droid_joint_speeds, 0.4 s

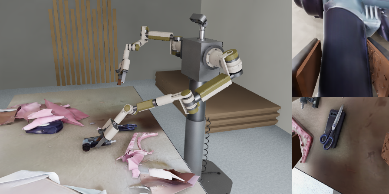R joints 1 35 -110 -89 -54 -125, 542 -225 288, 34 49 -80, 11 -87 -48, 81. L joints 27 91 -32 -39 36 -55, 811 177 23, 67 -5 -74, -7 -100 0, 40. Camera 1032 1673 881, -32 -88 -34, -94 34 0

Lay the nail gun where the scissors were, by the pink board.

[0.00, 0.00, 0.00, 0.00, 0.00, 0.00, 0.02, -0.01, 0.01, 0.00, 0.01, 0.01, -0.02, 0.28]
